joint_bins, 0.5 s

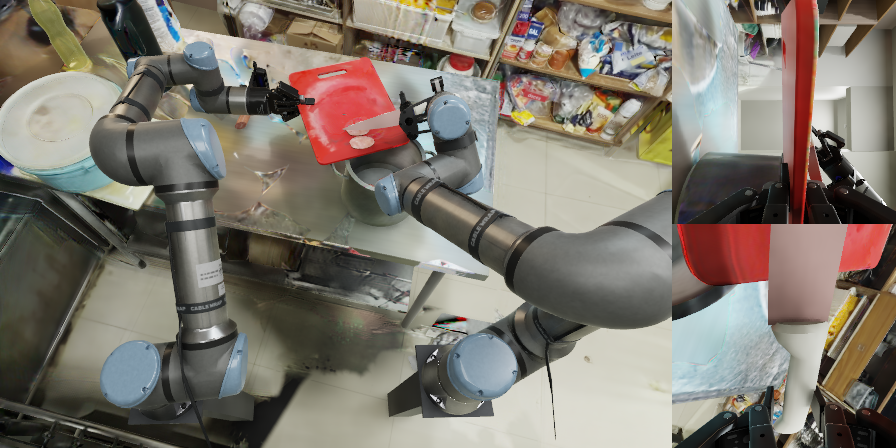R joints -64 -93 -124 -12 60 -89, 623 -329 253, 73 -21 -65, 68 30 67, 36. L joints -84 -146 -53 -168 11 97, 698 4 182, -8 -100 3, 0 3 100, 9. Camera -116 -42 1022, 46 -2 -89, -2 -100 1

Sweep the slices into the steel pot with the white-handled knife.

125 117 137 133 131 118 0 128 128 128 128 128 128 0
